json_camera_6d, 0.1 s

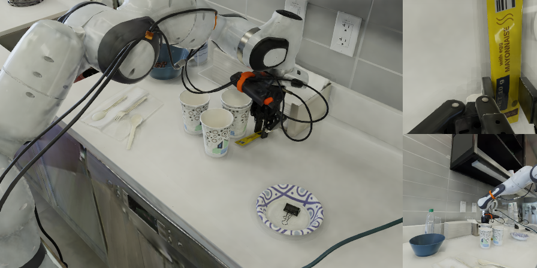R 171 -7 1223, -12 82 56, -54 -53 66, 27. Camera 782, -1 -78 -63
{"arm": {"position": [0.171, -0.007, 1.223], "rotation": [-0.833, 0.227, -0.504, -0.541, -0.528, 0.655], "gripper": 0.027}}

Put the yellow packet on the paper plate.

{"arm": {"position": [0.183, -0.050, 1.182], "rotation": [-0.827, 0.236, -0.509, -0.549, -0.528, 0.648], "gripper": 0.000}}
